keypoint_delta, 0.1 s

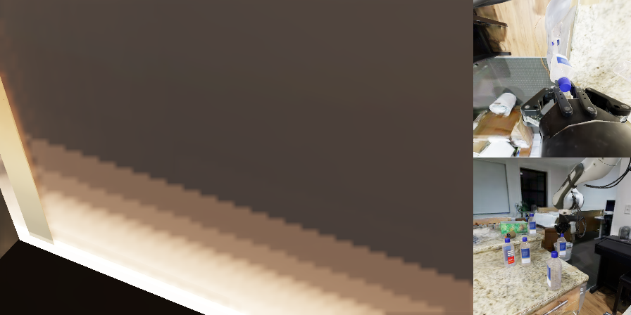R -26 698 1175, -18 98 9, -41 1 -91, 30. Camera 849, 0 66 75, 100 0 0

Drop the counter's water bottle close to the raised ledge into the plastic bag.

R503518496483499473507498527
